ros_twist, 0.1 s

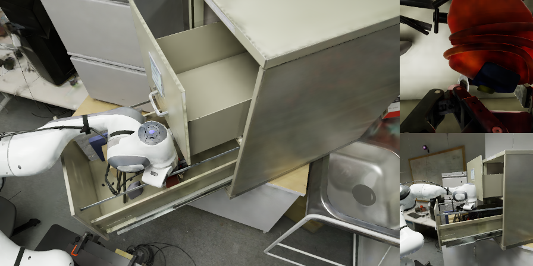R 479 -194 208, 10 -1 -100, 74 -67 8, 63. Camera 156 -453 1107, 51 22 -83, 39 -92 -1

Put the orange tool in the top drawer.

twist: {linear: {x: -0.031, y: 0.025, z: 0.014}, angular: {x: -0.05, y: 0.00, z: 0.20}}
gripper: {position: 0.023}
